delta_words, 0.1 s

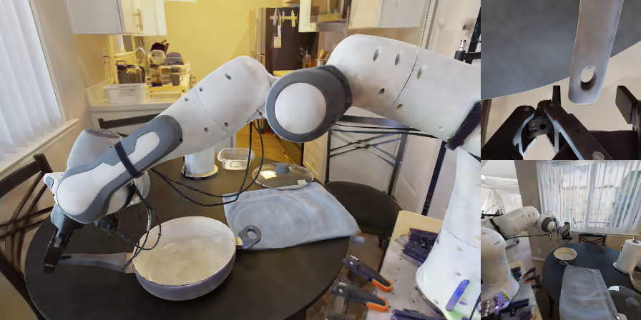R -452 472 520, -47 87 -12, 25 0 -97, 59. Camera 568, -1 39 92, 100 2 0

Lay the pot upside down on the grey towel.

R left 6 down 9 tipleft 2 open 1
